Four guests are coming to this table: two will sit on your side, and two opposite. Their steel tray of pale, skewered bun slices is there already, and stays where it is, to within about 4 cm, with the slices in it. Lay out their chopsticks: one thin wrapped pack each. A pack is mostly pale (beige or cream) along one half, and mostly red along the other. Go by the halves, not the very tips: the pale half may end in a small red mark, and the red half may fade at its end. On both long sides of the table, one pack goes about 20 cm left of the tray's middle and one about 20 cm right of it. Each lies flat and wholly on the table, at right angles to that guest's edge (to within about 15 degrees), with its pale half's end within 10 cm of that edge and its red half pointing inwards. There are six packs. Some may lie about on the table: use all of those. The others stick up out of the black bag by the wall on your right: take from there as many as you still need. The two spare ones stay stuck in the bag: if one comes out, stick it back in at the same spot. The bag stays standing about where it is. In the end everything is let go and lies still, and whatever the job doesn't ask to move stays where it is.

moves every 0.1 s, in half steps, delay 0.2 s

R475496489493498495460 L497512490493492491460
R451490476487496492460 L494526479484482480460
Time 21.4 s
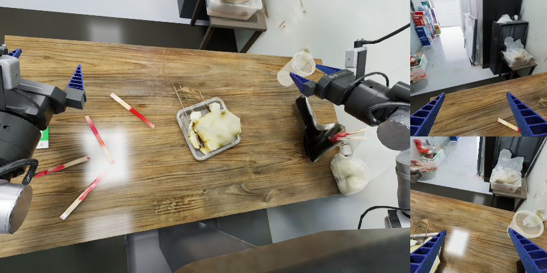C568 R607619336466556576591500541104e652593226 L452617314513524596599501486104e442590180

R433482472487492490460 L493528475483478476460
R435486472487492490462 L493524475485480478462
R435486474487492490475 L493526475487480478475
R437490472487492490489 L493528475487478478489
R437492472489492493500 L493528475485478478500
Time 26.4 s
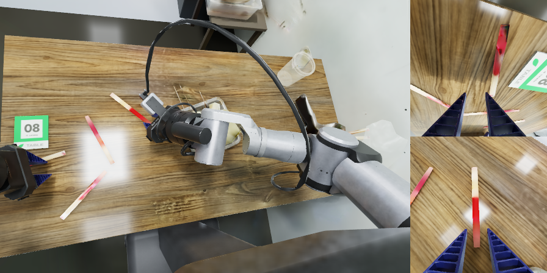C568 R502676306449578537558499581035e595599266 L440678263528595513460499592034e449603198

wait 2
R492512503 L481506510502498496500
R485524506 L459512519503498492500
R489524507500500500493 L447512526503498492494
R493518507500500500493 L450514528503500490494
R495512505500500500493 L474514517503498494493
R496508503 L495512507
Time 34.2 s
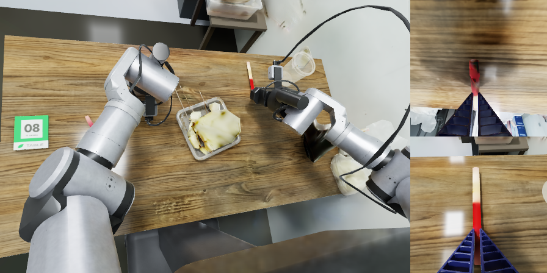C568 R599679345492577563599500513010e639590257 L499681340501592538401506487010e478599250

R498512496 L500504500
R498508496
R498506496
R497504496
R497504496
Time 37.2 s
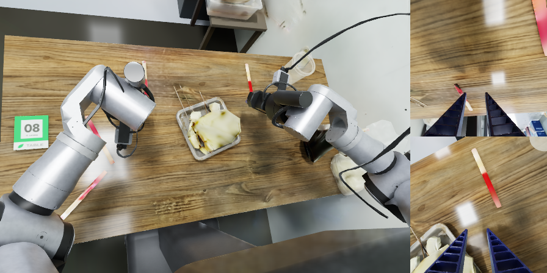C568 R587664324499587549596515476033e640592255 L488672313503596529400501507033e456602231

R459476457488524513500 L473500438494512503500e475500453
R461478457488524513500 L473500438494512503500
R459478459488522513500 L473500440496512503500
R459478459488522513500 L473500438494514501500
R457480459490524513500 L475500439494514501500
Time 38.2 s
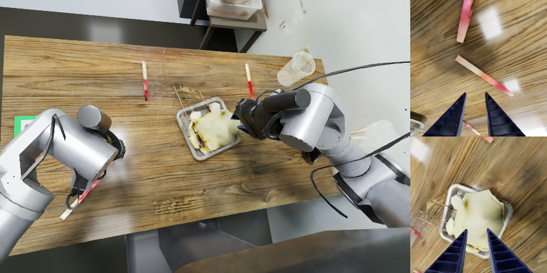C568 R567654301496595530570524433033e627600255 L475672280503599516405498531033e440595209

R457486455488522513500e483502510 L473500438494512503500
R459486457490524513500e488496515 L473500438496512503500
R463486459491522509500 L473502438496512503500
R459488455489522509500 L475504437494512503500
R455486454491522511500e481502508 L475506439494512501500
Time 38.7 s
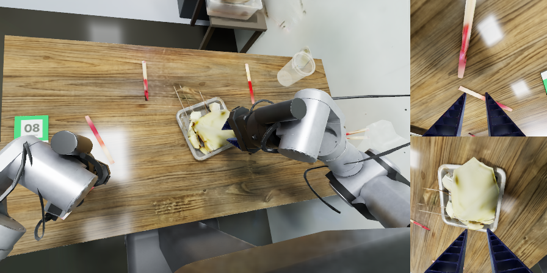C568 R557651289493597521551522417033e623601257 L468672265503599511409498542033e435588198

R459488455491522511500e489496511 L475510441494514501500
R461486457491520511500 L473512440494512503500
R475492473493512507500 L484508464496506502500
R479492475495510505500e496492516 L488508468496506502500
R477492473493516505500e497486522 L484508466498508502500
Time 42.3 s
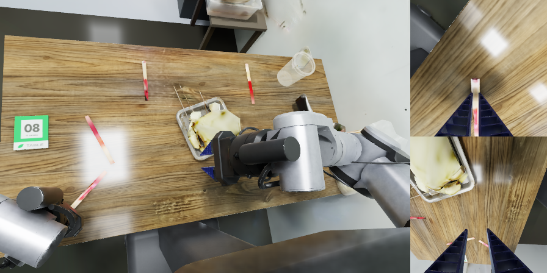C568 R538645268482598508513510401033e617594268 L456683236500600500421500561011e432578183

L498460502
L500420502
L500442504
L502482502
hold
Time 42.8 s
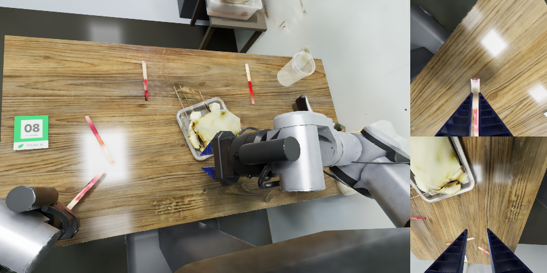C568 R538645268482598508513510401033e617594268 L455674237500600500421500561011e429571184

hold
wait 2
L525494513502510498490
L549488524504518498490
L563484532506522497490
L563484530505522495490
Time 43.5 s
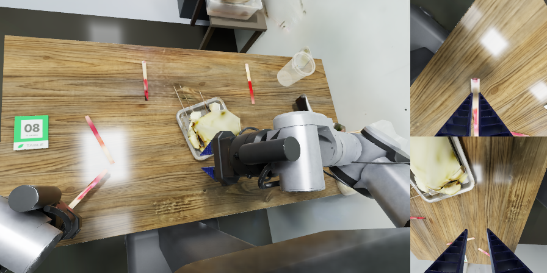C568 R538645268482598508513510401033e617594268 L457673237500600500422500563011e429570184

L561484529505522495490
L563484532504522497490
L563486532504524497490
L563484532506524497490
L559484531506522497490
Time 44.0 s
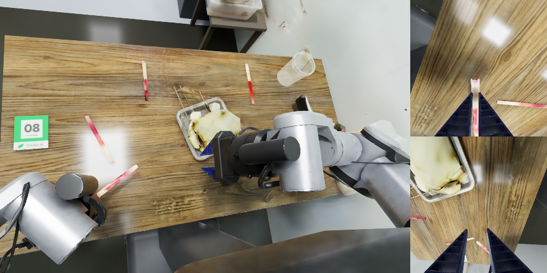C568 R538645268482598508513510401033e617594268 L474669245503600504437499578011e431579192

L561484529507522495490
L561484531506522497490e524544535
L561484529504522497490e529544540
L563484532506522497490
L561484531506522497490
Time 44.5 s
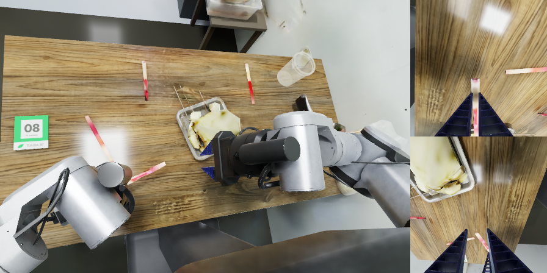C568 R538645268482598508513510401033e617594268 L489665253507599508454497589011e435589201

L563484530506522497490
L561484529506522499490
L553486527504520498490
L546488524504518498490
L536492518504514498490
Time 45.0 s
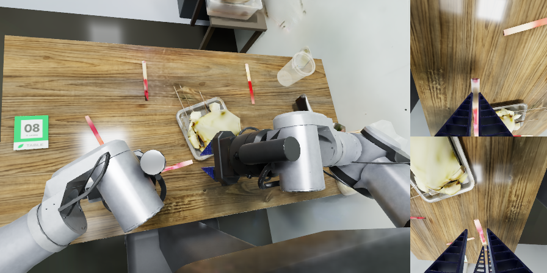C568 R538645268482598508513510401033e617594268 L504661260512599511472493596011e442596213

L521496511502508498490e503494529
L515496510502506500490e499490528
L515496510502506500490
L519496510502506500490
L517498508502506500490
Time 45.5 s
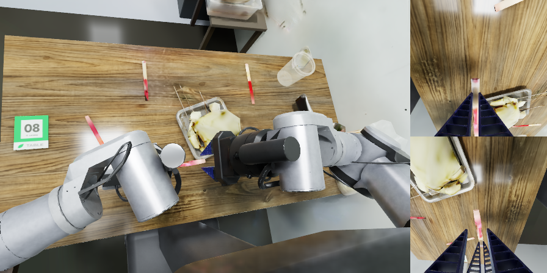C568 R538645268482598508513510401033e617594268 L511659264514598512481491598011e444597220

L515498508502506500490
L513498506502506500490e499490522
L513496508502506500490e497488524
L509496507
L505500505
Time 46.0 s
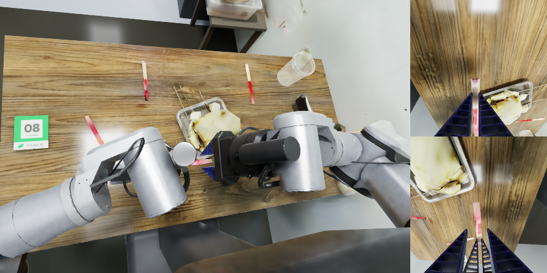C568 R538645268482598508513510401033e617594268 L515658266515598513486489598011e446597225

L504500500
hold
hold
R496514500
R492526501
R494528497e501490510
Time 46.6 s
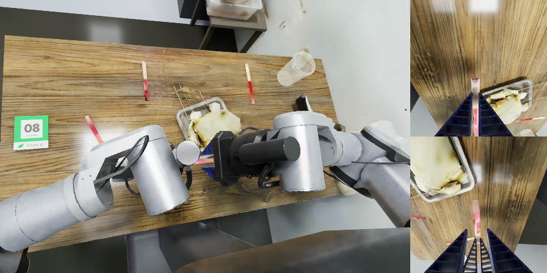C568 R538645268482598508513511401033e617594268 L516657266514598513487489598011e446596227

R494522497e500484516
R498516502
R498514500
R496512500
R496514498e499490510
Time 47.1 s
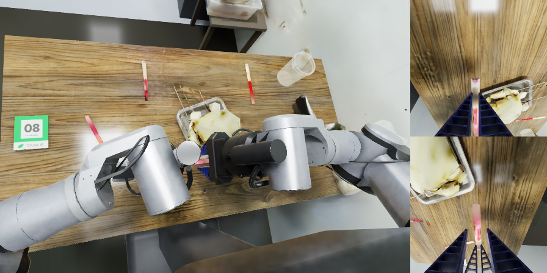C568 R537650269482598508513511401033e617593269 L516657266514598513487489598011e446596227

R496514498e499488512
R500514502
R500508500
R500502498500500500467
R498500496500500500467
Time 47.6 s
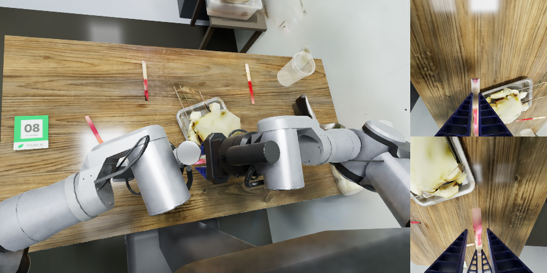C568 R536654269482598508513510401033e617592270 L516657266514598513487489598011e446596227

R498500496500500500480
R498500498500500500491
R498500498500500500491
R498500498500500500491
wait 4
L500500500500502498515
L500500500500502498515
L500500500500500500511
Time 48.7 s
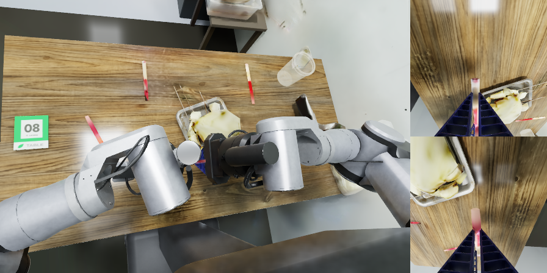C568 R536654269482598508513511401010e617592270 L516657266514598513487489598011e446596227

hold
hold
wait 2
L486486498
L472474495
R526506501498484500491 L464474498500504502509
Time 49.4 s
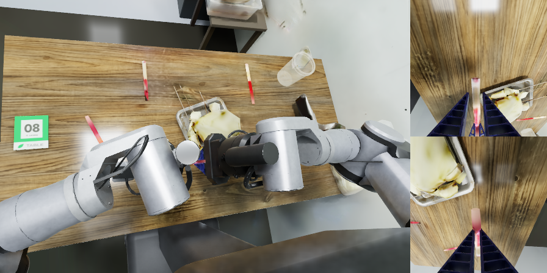C568 R536654269482598508513511401010e618592270 L516657266515598513488489599025e446596227

R550512502496470500491 L464480498500508502509
R565518510496466498491 L463490506502510502505
R562516507496466500491 L463496508500514502500e470462498
R563516510496468500491 L464510512500520504500e477468503
R564518508494466499491 L464520518501524506500
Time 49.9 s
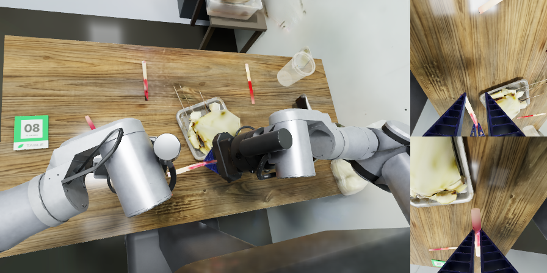C568 R545656269481598501535508407010e627587270 L507652266515598512495489599033e439589225

R563520510494466499491 L466524514497522506500
R563520510496468500491 L466524518497522506500
R564520508496468498491 L465524520499524506500
R566522508494466497491 L464524518499524506500
R563522512494466499491e520490488 L464524516499524506500
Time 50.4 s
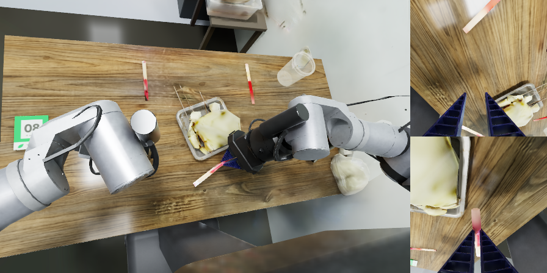C568 R561660270481598491564505423010e639579268 L499657270513599509518489598033e436584226

R563520512494468499491e518494488 L466524516499522506500
R564520508494468497491 L466524516499522506500
R565522510496466498491 L466524518499524506500
R565522510494466499491 L464522518497524506500
R565520510494468497491 L466522518497524506500
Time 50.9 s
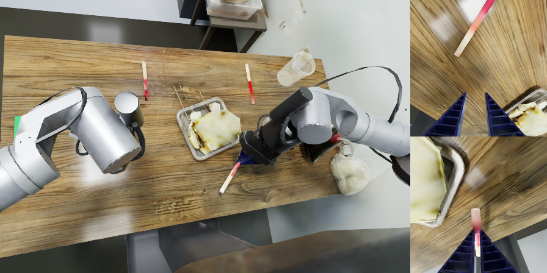C568 R576665272486597480586502449010e643576266 L491663275510599506540490591033e435582228

R565520510496468498491 L468524518500522504500
R564520508494466499491 L470524517500522504500
R565520510494466497491 L468524516497524506500
R563520510496466498491 L468522516498524504500
R562520507496466500491 L468522516500524504500
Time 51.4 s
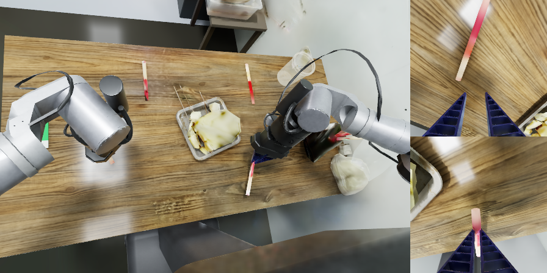C568 R592670274494596472598501480010e644575266 L482669279507600503561494579033e436581231

R558518505494470499491 L470522515499520506500
R538512505496482498491 L483514510500512504500
R526516503498486500491 L483514510500512502500
R524520503498486500491 L480514512500516502500
R524520501496490498491 L483514510498514502500
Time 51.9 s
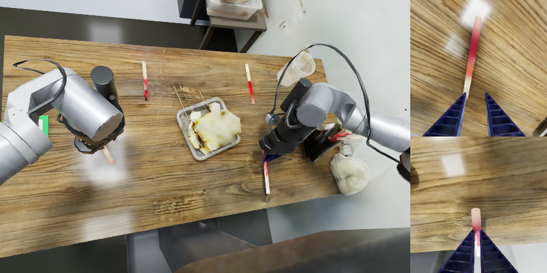C568 R604675276501595469600500505010e644575266 L475674283503600502575496567033e437581234

R516514500498492500491 L489510507500508502500
R510512501 L489508505500506502500
R504512498 L489508505500508502500
R502514498e495516493 L491508505500508502500
R502512498e495516495 L491508505500508502500
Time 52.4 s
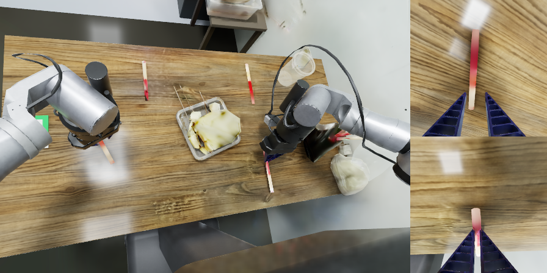C568 R608678276503595468599501513010e642577266 L471676285502600501581498559033e438581235

R502512498 L491508505500508500500
R502512500 L489508505500508500500
R502508498 L494506503
R504504498
R504502498
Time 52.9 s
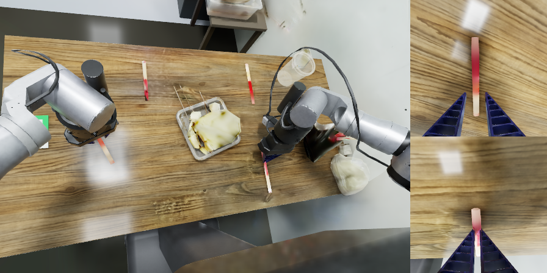C568 R608681276503595468599501513010e641579266 L469678286501600501585499553033e439581236

hold
hold
R502502498498500498517 L500512498
R502502500498500498517 L500522498
R500500502500500500513 L498522498498500502495
L498518498498500502495
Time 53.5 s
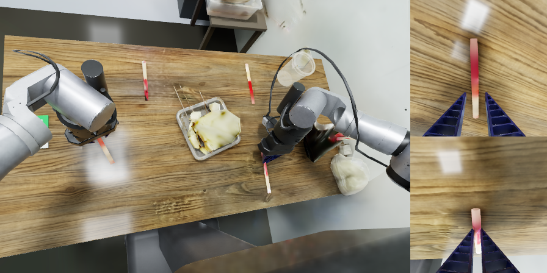C568 R608682276504594467599500513018e641579266 L469680287501600501585498552033e440582236

R502476504 L498510500500500500493
R501454508 L498506500
R511446511 L498506500500500500495
R521450507 L498504500
R532456504 L498504498500500502495
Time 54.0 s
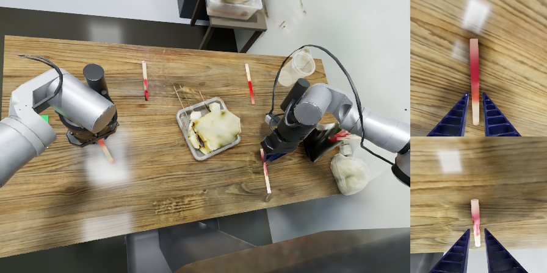C568 R609676277504594467599500513025e643576266 L469683287501600500585499552025e441584237

R536460504 L498504498
R538460503 L500504498500500500493
R538462501 L498504498500500500495
R522476499 L498504498
R506492499 L500502498500500500483
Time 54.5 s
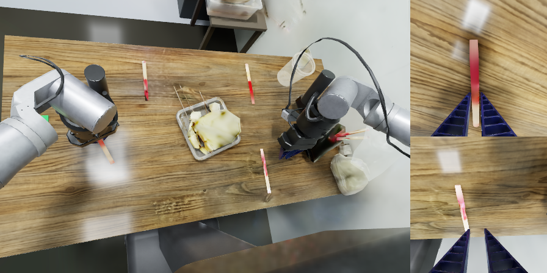C568 R618665278504594467599500513025e650568264 L469683287500600501585499552017e441584237

L500502498500500500483
L500502498500500500490
L500502498500500500490
L500502498500500500490
hold
L500486498
L500472498
L498468500
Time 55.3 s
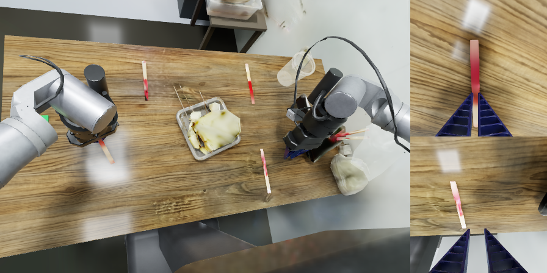C568 R619663278504594467599500513025e652566263 L469683287500600501585499552010e441584237

L500472504
L500478502
L498480502
L498482502
L498484502
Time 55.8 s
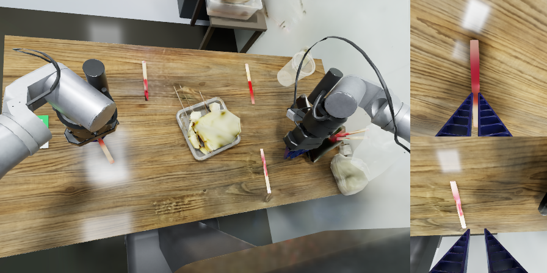C568 R619663278504594467599500513025e652566263 L469677286500600501586499552010e439581236

L500484502
L498484502
L498488504
L498494502
hold
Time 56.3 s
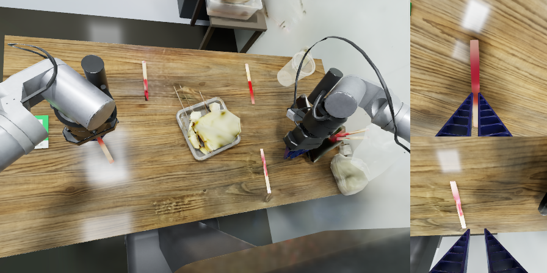C568 R619663278504594467599500513025e652566263 L469674286501600501586499552010e438580236

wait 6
L522500485500506500490
L544500467500512500490
L554502456498516500490
L556502456498516500490
L555502458500516498490
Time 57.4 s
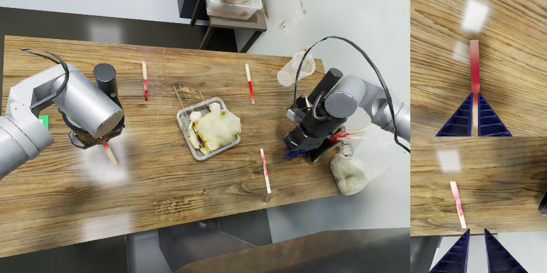C568 R619663278504594467599500513025e652566263 L474673283500600501588500548010e438580236

L556502456500518498490
L556502456498518500490
L558502457498516500490
L555500458500516500490
L555500458500518498490
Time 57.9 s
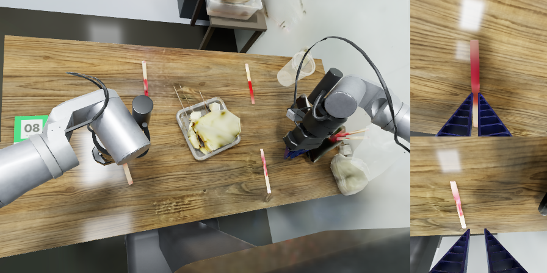C568 R619663278504594467599500513025e652566263 L488673272500600500594500535010e440583235

L555504458498516498490
L556506456498516500490
L553510458500516500490
L548512466500514500490e527532497
L533510474498510500490e521526494
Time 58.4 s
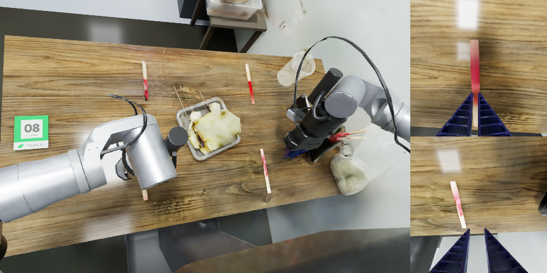C568 R619663278504594467599500513025e652566263 L501674262500600500598500521010e445588237

L525516479498508498490
L518520484500506500490
L516520484
L514516488500504500490
L507516493
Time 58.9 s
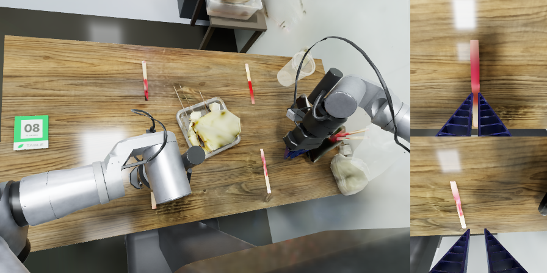C568 R619663278504594467599500513025e652566263 L508677257500600500599500514010e450594236

L504516497
L500516498
L502516496
L502516498
L502512498
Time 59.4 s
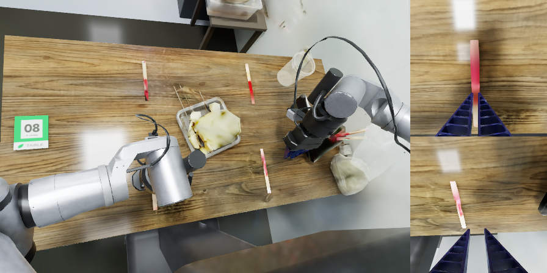C568 R619663278504594467599500513025e652566263 L509681256500600501599500513010e451595236

L500506498
hold
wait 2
L502502498500500500516
L502500498500500500516
L500500500500500500513
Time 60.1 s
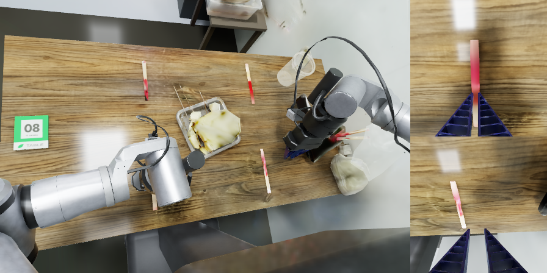C568 R619663278504594467599500513025e652566263 L510683256500600500599500513010e451596235

hold
hold
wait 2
L498476500
L498454500
L490446503
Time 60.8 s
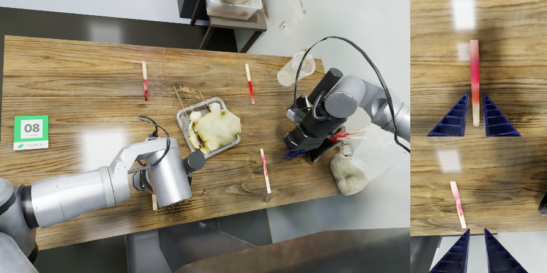C568 R619663278504594467599500513025e652566263 L510682256500600500599500512025e451596235

L478450499
L468454498
L466458498
L462458499
L462458497
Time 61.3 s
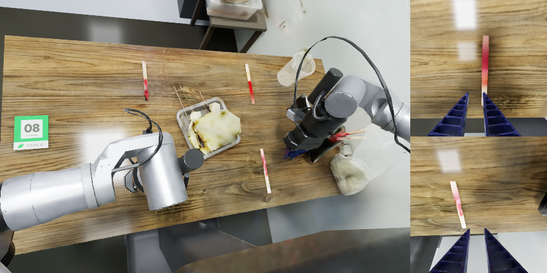C568 R619663278504594467599500513025e652566263 L504670255500600500599500513025e445590235

L478476499
L494492499
L500500498
hold
hold
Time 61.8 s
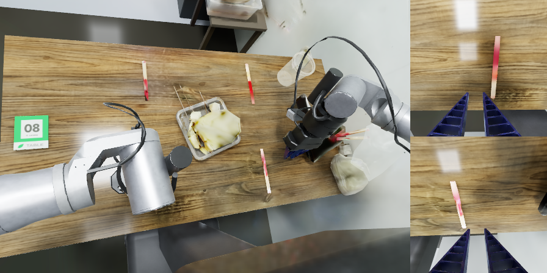C568 R619663278504594467599500513025e652566263 L499664254500600500599500513025e439584233

hold
hold
hold
hold
hold
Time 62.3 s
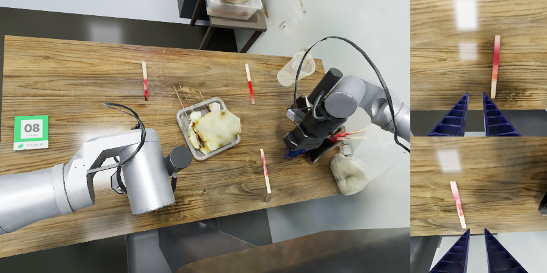C568 R619663278504594467599500513025e652566263 L499664254500600500599500513025e439584233

hold
hold
hold
hold
hold
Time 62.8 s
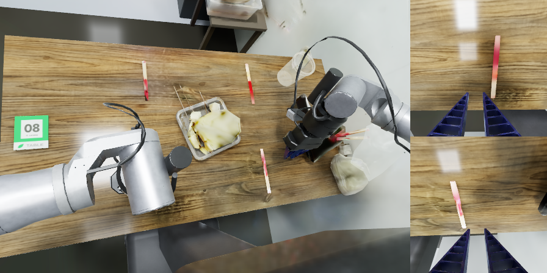C568 R619663278504594467599500513025e652566263 L499664254500600500599500512025e439584233

done
